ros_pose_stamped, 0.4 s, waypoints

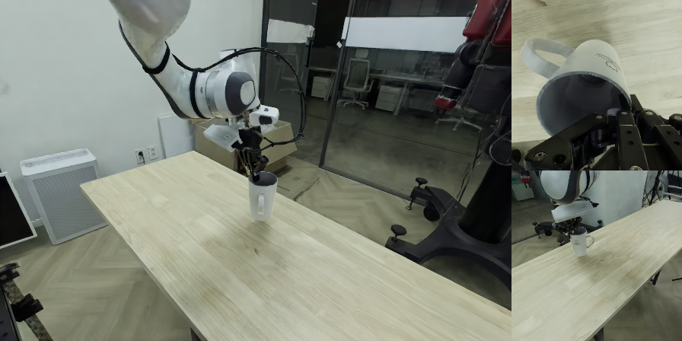R 726 75 154, 16 -10 -98, 25 97 -6, 6. Camera 222 -335 513, 69 56 -46, 65 -76 4
pose: {position: {x: 0.7263, y: 0.0751, z: 0.1538}, orientation: {x: 0.124, y: 0.988, z: -0.039, w: 0.087}}
gripper: {position: 0.0061}

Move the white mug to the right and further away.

pose: {position: {x: 0.7386, y: 0.0710, z: 0.1494}, orientation: {x: 0.120, y: 0.989, z: -0.038, w: 0.080}}
gripper: {position: 0.0002}
